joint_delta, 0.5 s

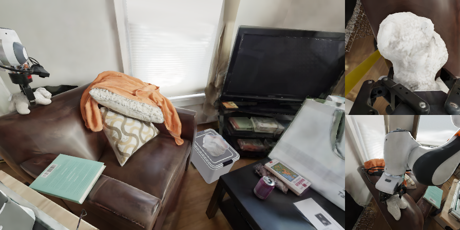R joints 29 33 25 -108 -11 142 -105, 381 530 378, -2 11 -99, -29 -95 -10, 89. Camera 36 -416 752, 80 30 -52, 38 -92 5

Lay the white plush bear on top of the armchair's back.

R499495502499502497499500
